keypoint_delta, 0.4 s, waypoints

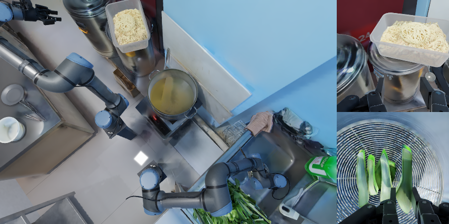R 698 1454 -150, 1 100 0, -58 0 -82, 22. L -662 853 814, 69 58 43, 53 0 -85, 50. Camera 1510, 0 97 25, 100 0 0

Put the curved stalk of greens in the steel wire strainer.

R500500501509500511492500487 L499500500503500496499500504
